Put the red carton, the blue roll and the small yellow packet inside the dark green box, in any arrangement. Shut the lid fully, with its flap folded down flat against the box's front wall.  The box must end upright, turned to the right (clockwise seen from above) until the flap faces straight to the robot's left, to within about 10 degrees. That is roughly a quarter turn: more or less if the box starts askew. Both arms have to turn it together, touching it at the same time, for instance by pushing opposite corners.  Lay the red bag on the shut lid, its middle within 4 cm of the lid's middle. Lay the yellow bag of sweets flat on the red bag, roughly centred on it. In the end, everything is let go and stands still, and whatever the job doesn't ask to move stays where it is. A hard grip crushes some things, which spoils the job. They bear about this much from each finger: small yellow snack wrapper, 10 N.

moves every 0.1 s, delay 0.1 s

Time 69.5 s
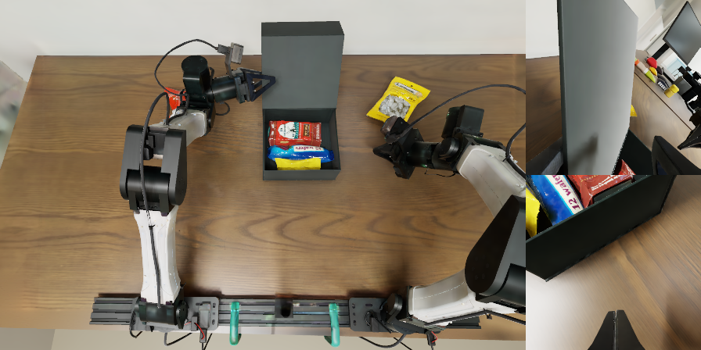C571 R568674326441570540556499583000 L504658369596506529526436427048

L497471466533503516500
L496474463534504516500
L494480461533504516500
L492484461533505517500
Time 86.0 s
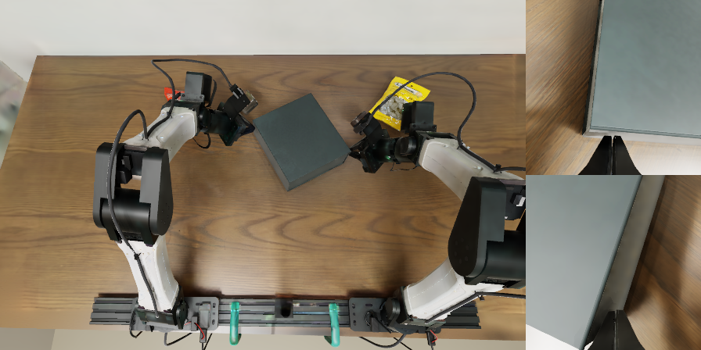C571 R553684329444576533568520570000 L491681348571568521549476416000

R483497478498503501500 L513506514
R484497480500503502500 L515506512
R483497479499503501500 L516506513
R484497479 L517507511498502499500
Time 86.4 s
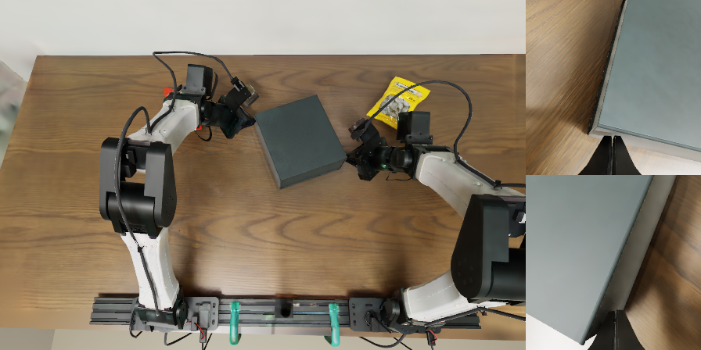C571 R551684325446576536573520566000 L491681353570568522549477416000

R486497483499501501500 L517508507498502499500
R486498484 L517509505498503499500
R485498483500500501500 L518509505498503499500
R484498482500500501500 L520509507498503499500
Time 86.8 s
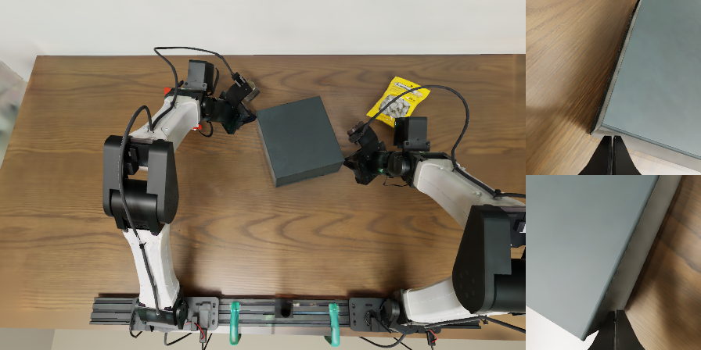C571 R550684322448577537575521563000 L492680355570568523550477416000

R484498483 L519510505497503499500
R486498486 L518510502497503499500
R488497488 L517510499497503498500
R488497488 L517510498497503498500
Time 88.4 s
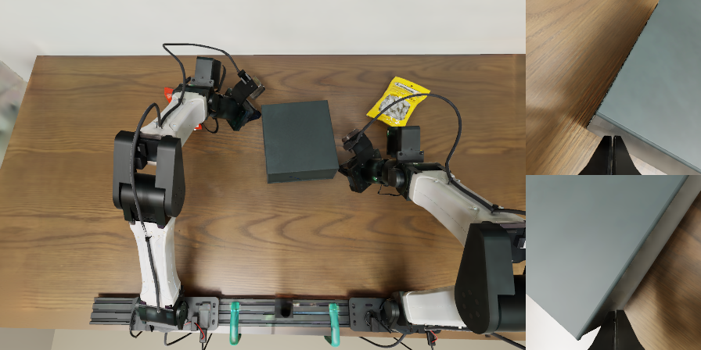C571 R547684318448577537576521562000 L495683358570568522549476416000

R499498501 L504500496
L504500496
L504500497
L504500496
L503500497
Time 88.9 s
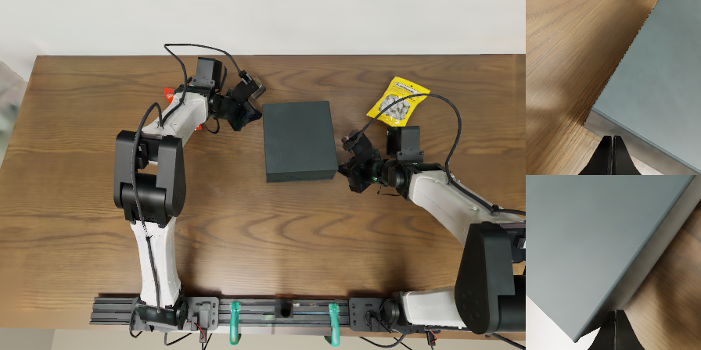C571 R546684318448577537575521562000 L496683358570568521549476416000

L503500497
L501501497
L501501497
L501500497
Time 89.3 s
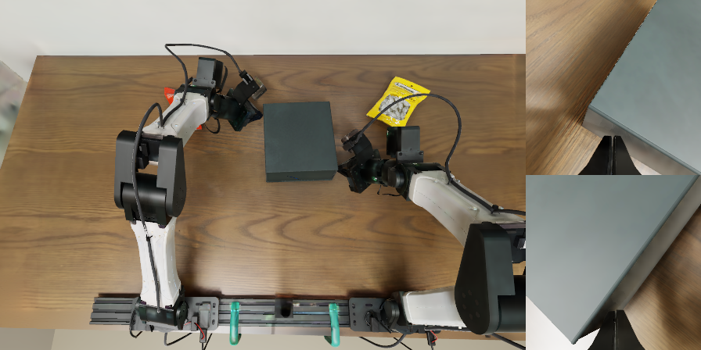C571 R546684318447576537575522562000 L496683358571567521548476416000

L501501497
L501501497
L501501497
L501501497
L501501497
L501501497
L501501497
R515495503 L486497497
R529492505 L472493497
R531491507 L470492499
R536489519500508494514 L457487509501493507514
R538490526495515490510 L445483515500486512511
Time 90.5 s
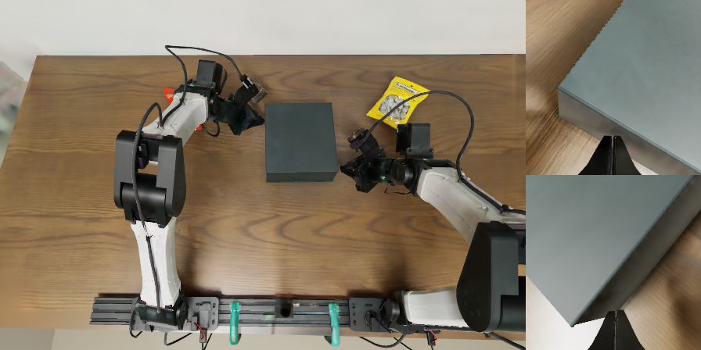C571 R548680317442574534572527564002 L497683352574566512543468416002

R543491534492521488516 L436478522500480517518
R540500527493520488508 L440475529505481516510
R544506526490523487505 L434467534507478518505
R539511516490519488511 L442466531509481516512
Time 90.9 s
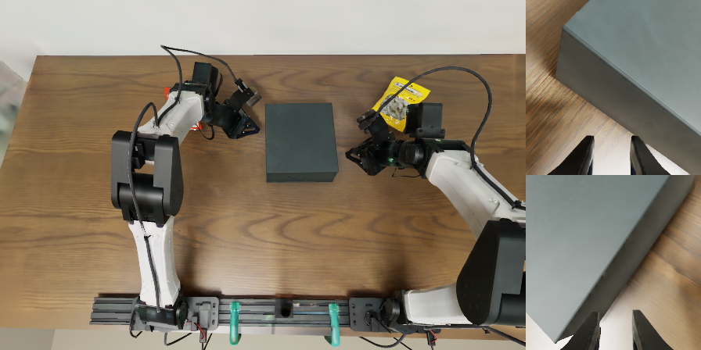C571 R552674324447577537578527556019 L492685349570571508549461422021

R544507525491523487511 L435462532508478518512
R540509517492519488505 L441464530509481516506
R545506524491523487500 L433463530507477518500
R541509517492519488510 L439466528508480516512
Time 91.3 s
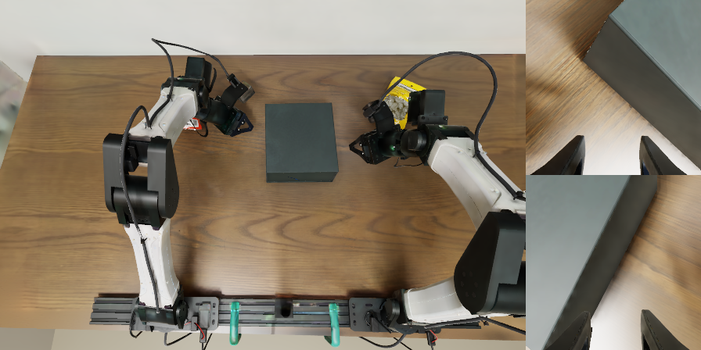C571 R556672329455581537585527545030 L487682350563577512559462429033

R546507524492523487510 L432464528508477518512
R542510516493520488505 L439465527509480516506
R547507523493523487500 L432463527508477518500
R543509516493520488511 L438465526509480516511
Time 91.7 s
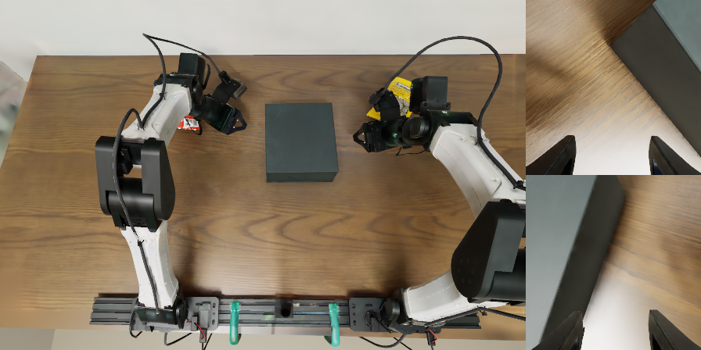C571 R560670335462584538591526533039 L481681352556582515569465437044

R548507523493524487511 L430464525509476518511
R543510515494520488505 L436465524509480517506
R548508522493524487500 L429464523508476519500
R544510515494520488510 L435466522509479517512
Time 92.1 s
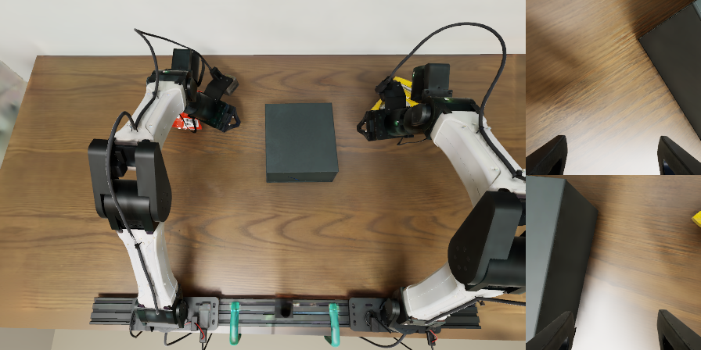C571 R564669340470587539595524520050 L475680353548586519577469445055

R549508522494524487510 L428465522509476518512
R545510514495520488505 L433465521510479516506
R542510511496517488500 L439466519510482515500
R546509514495520487500 L433466518509479516500
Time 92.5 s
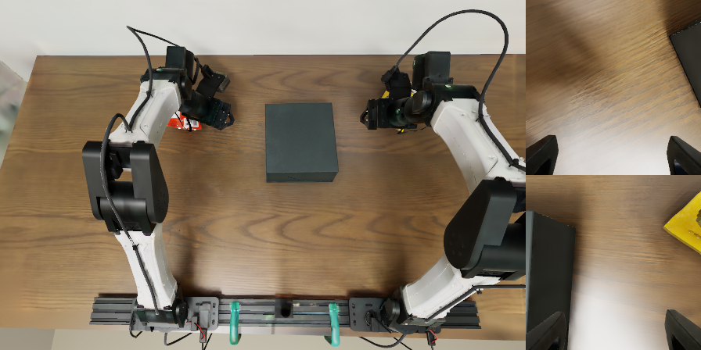C571 R568668345477589540597521508059 L469679354540589522585474454067

R544508514495518488511 L438467518509481515511
R550509520496523487511 L427466518510476518511
R546511512495520488505 L433466517510479517506
R543511508496517488500 L438466516510481515500
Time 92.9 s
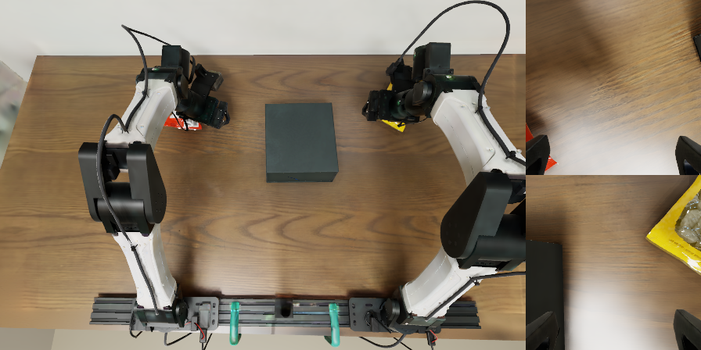C571 R571668350483590540598519498070 L465679355533591525590478461078

R547510512495521487500 L432468514509478516500
R545509512496519488500 L435470514509480515500
R542510509497516489500 L438469513509482515500
R545511509496519488510 L434470512510480516511
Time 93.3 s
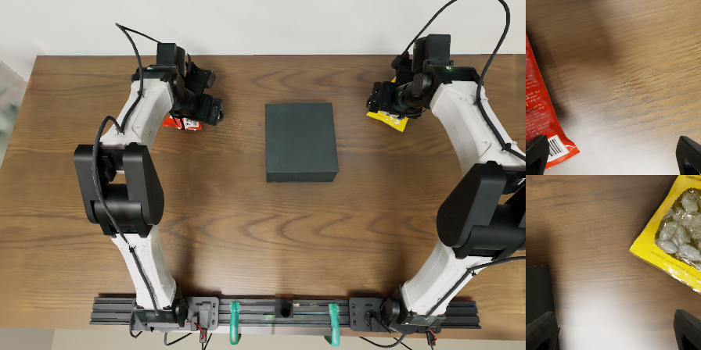C571 R574668354489591541598517489070 L460678356527592527593482469078

R549509515497522487511 L429469512510477517511
R547510513497520487505 L432470510509479516506
R547511510496520487500 L431472508508478516500
R544510506496517488500 L437472507508481515500
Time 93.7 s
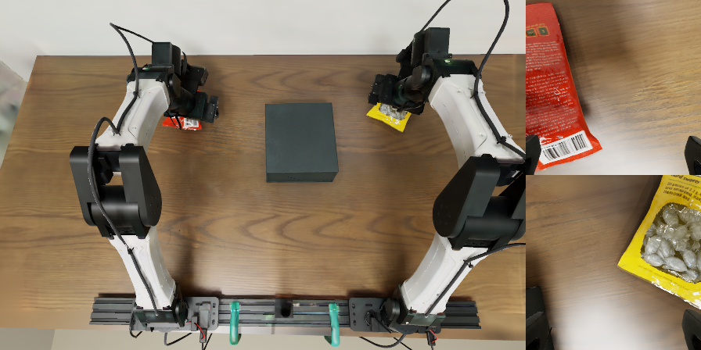C571 R577667358496591541597514479080 L456678358520593531596487477089

R545509508497517488510 L441472506508483514500
R545510507497517488510 L445470506508486513500
R545511507497517488505 L447470506508487512500
R545511505497517488500 L447470506508487512500
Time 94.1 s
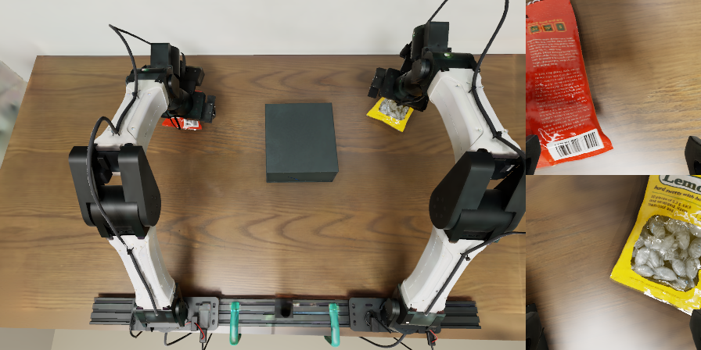C571 R580667361501591541595512472089 L454679358517593532598489481089

R544511504497516489500 L447470506508487512500
R544510504497516489500 L453473505507489511500
R544510504497516489500 L466482503505492510500
R543510503497515488500 L481494502502495508500
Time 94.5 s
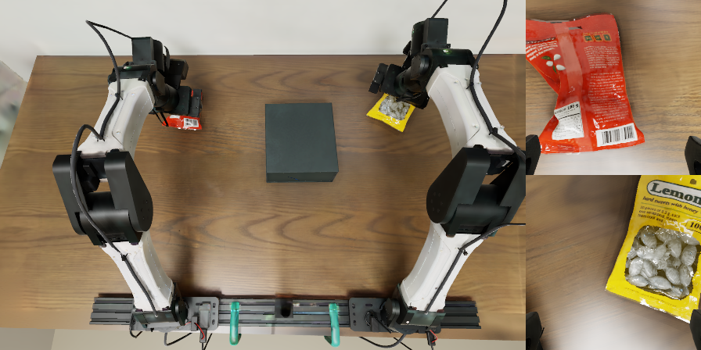C571 R582668364505591541593511466089 L444672360510592539599494488089

R541511500497513489500 L490501500500497505500
R540510498496512489500 L494503499499498503500
R538510497496511490500 L497502499
R538510497497511490500 L499502500
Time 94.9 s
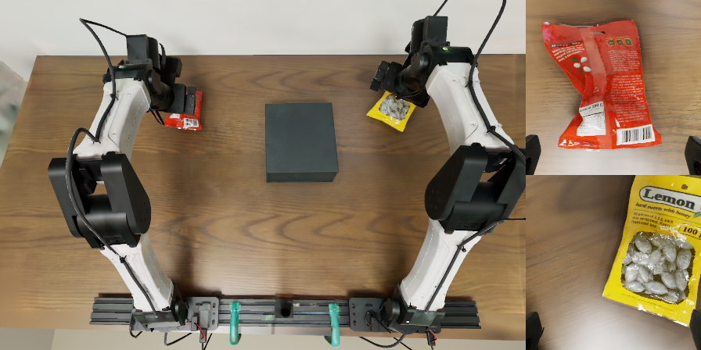C571 R583668365507591541592510462089 L441670360504591541600499491089

R537510497497510490500 L500502500
R537511497496510490500 L501502500
R533509497497509490500 L501502500
R524506497498506491500 L501502500
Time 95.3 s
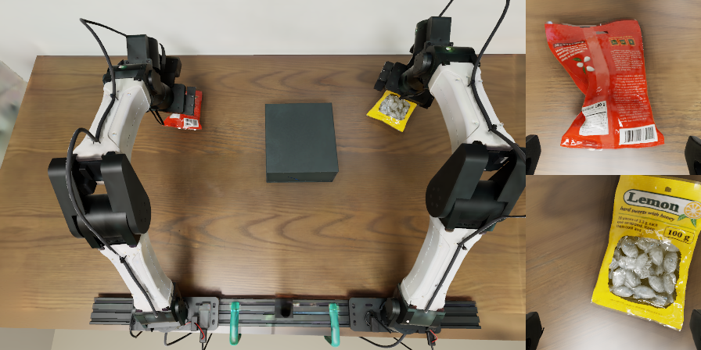C571 R587669365511591539590507458089 L441670360503591541600500492089

R514500498499504493500 L501502500
R508499499499502495500
R505499499
R502499500
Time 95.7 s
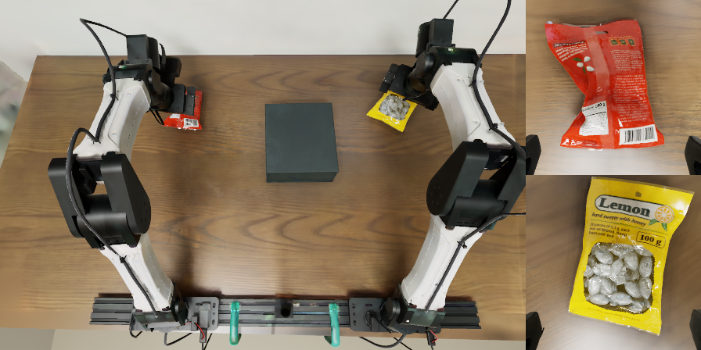C571 R592670364518591537589501454089 L441670360503591541600500492089

hold
hold
hold
hold
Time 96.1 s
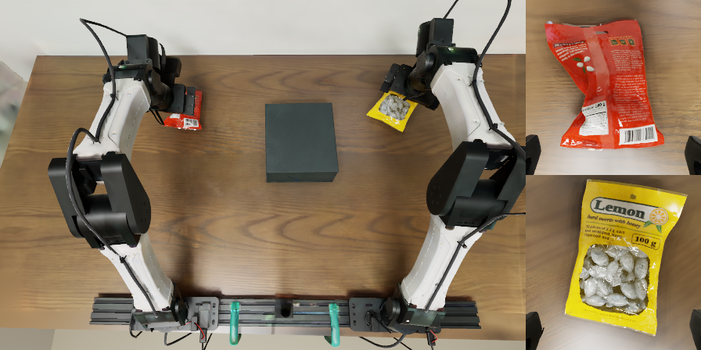C571 R592670364519591537589500454089 L441670360503591541600500492089

hold
R501515505 L499515505
R504528510 L498528510
R504526508 L499528508
R504529503 L499536502496501500500
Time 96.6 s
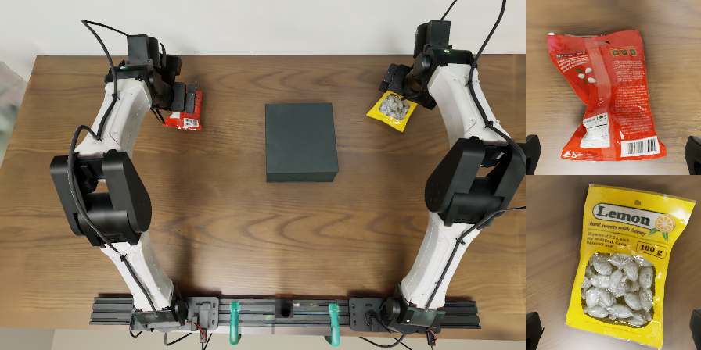C571 R593674366519590538589500454089 L440672363503590543600500492089

R504527503 L499537502497500500500
R502522500 L499530501
R501530495496498501500 L499532498496500500500
R501531494496498501500 L500530499497500500500
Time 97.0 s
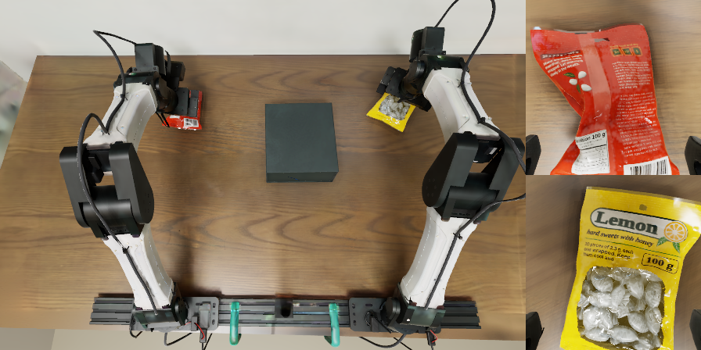C571 R594679369520590539588501453089 L440680364503591542600500492089

R501532495496498501500 L500530500
R501526493496498501500 L500527497497500500500
R500523493497498501500 L501525496497501500500
R500520494497499501500 L501522497
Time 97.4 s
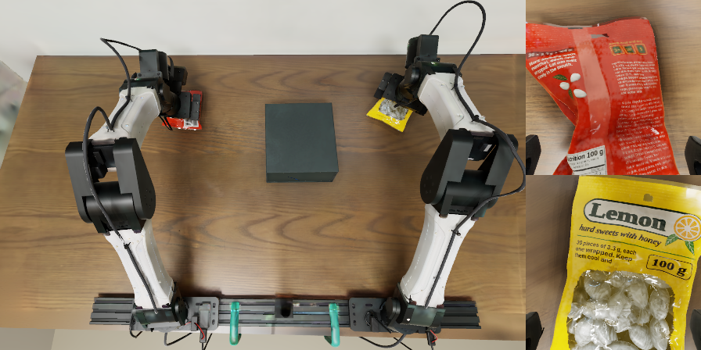C571 R594685370520590539589500454089 L440685365503591542600500492089

R500520494497499501500 L501522498
R500521494497499501500 L501523497497500500500
R500520494497499501500 L501523496497500500500
R500521493497499501500 L501522496497500500500
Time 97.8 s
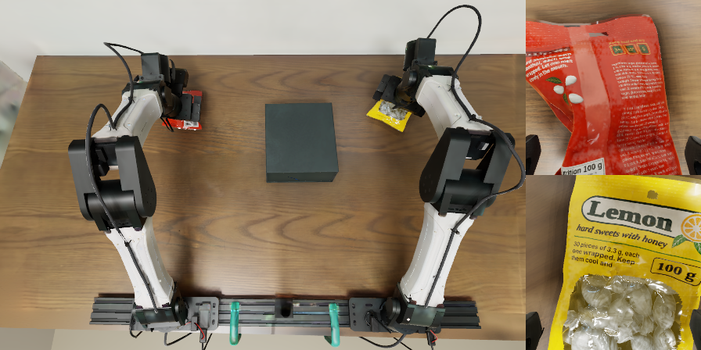C571 R595688370520590539589500454089 L440688366503590542600500492089

R500520493497499501500 L501521497497501500500
R500517492497499501493 L501518497497501500493
R500514492497499501493 L501516496497501500493
R500512493497499501486 L501513497498501500486
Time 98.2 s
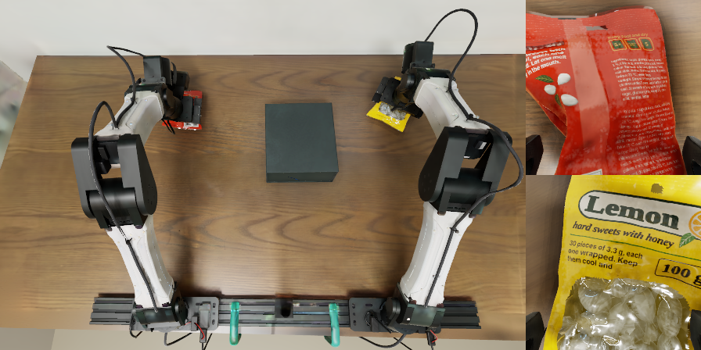C571 R595690370520590539589500454085 L440690366504591542600500492085

R500512493497499501486 L501512497498501500486
R500512493497499501486 L501512497498501500486
R500510494498499501486 L501512497498501500486
R500506496499499501486 L501511497498500500486
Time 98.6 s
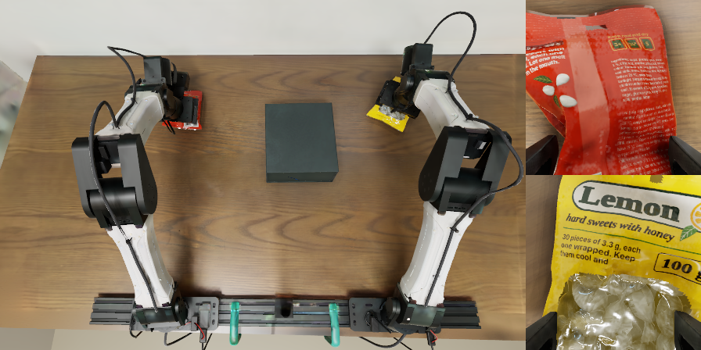C571 R595692370520590538589500454067 L440691366504591542600500492066

R499503498499499501486 L501508497498500500486
R500502497499499500486 L501507497498500500486
R500501498499499500486 L501506497498500500486
R499502498499499500486 L501506497498500500486
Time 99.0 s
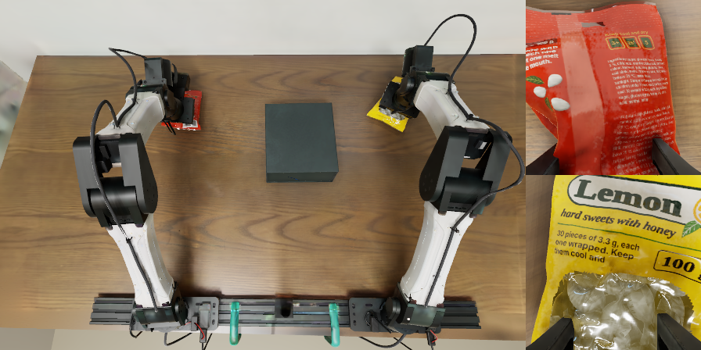C571 R595693369519591538589501454043 L440692366503591541600500492042

R499501498499500500486 L501506497498500500486
R498501498499500500486 L500506497498500500486
R498501498499500500493 L501505497499500499486
R498501498499500500493 L501505497499500499493
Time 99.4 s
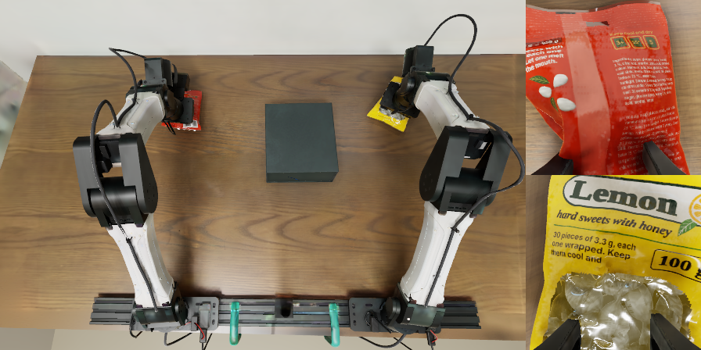C571 R595693369519591538589501454038 L440692366503591541600501492032

R498501498499500500493 L501505497499501499493
R499501498 L501505497499501499493
L502505497
L502504497
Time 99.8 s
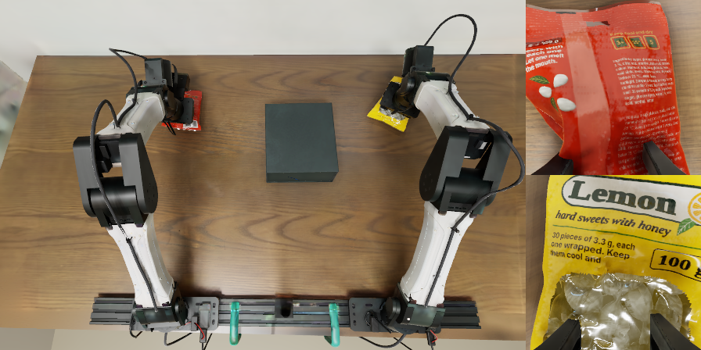C571 R595693369519591538589501454038 L440692366503591542600501492032

L502503498
L502503498
L502503498
L502503498
L501503498
L501503498
L501502498
L501502498
